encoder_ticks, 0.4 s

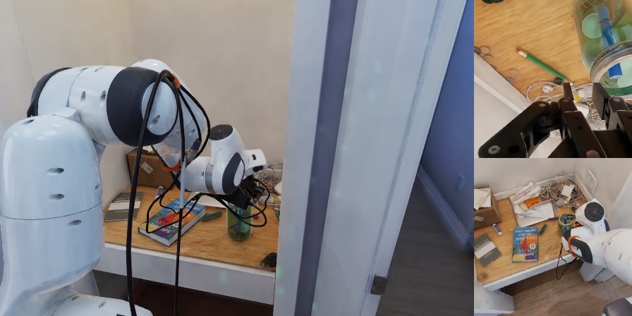R joints 27 15 -17 -129 -4 173 17, 655 112 199, 51 2 -86, 2 100 3, 27. Camera -78 -345 761, 74 52 -43, 58 -82 0
2355,2219,1852,579,2001,4022,2242,27

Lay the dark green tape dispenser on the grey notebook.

2686,2302,1509,560,1843,3919,2848,76
